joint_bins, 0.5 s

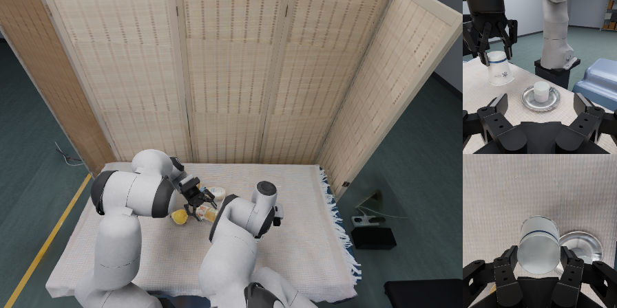R joints -39 -42 58 -165 48 130 23, 323 -191 163, 1 1 -100, -100 2 -1, 55. L joints -24 28 20 -118 -52 78 113, 374 27 179, -67 -68 -30, -71 71 0, 85. Camera -125 -69 1141, 67 0 -74, 3 -100 3

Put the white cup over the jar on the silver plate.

174 91 122 115 138 99 157 165 128 128 128 128 128 128 128 255
